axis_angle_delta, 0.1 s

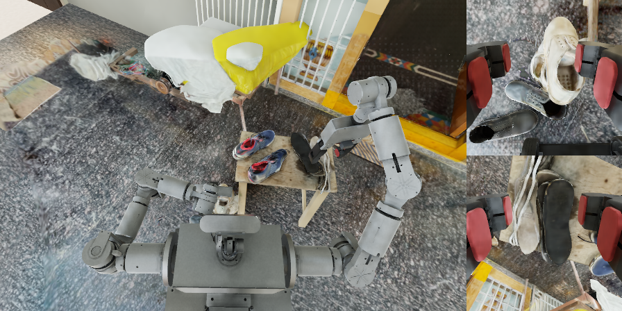R 442 -418 655, 11 2 -99, -23 97 0, 106. L 415 91 291, 37 3 -93, -9 -99 -7, 106. Camera -144 1 1586, 53 -1 -85, 1 -100 2

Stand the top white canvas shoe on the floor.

right position: -0.1 -0.1 -0.2; rotation: 0.13 -0.97 -0.20 0.5; gripper: 10.6
left position: -1.8 -1.6 -1.6; rotation: -0.74 0.00 0.67 4.0
